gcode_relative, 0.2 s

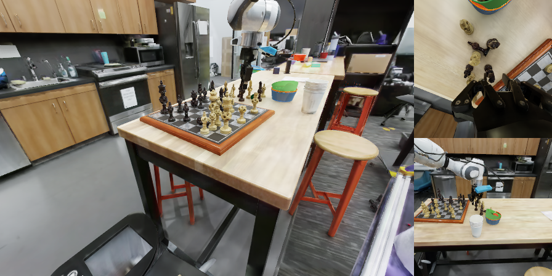R 670 -279 74, 3 8 -100, -74 67 3, 48. Camera 156 423 273, 65 -58 -49, -68 -74 -2

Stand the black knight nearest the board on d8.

G91 G1 X0.5 Y0.5 Z-5.8 A0.0 B-0.1 C0.0 S48.6
